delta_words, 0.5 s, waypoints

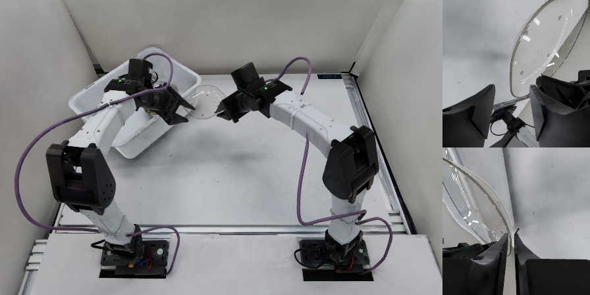R -19 656 525, -42 76 50, 49 65 -58, 3. L -123 649 520, 51 75 42, 56 -66 50, 43. Camera 856, -2 86 51, 100 2 0

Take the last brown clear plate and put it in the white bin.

R right 1 tipaway 0 close 3 L right 6 down 11 away 4 ccw 1 open 1
